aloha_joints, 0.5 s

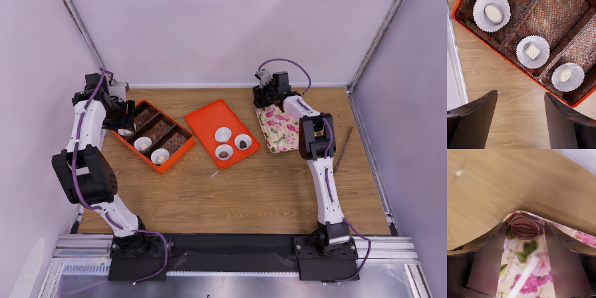R joints 11 151 124 -10 -18 -13, 645 -129 36, 68 45 -57, 55 -84 0, 50. L joints 13 99 89 -54 7 16, 380 391 181, 47 -2 -88, -5 -100 0, 60. Camera -192 11 952, 53 2 -85, 1 -100 -2
[0.234, 1.725, 1.556, -0.938, 0.124, 0.273, 0.69, 0.192, 2.630, 2.163, -0.179, -0.312, -0.226, 0.58]

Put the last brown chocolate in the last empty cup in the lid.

[0.234, 1.726, 1.556, -0.938, 0.124, 0.273, 0.70, 0.191, 2.636, 2.156, -0.181, -0.305, -0.235, 0.48]
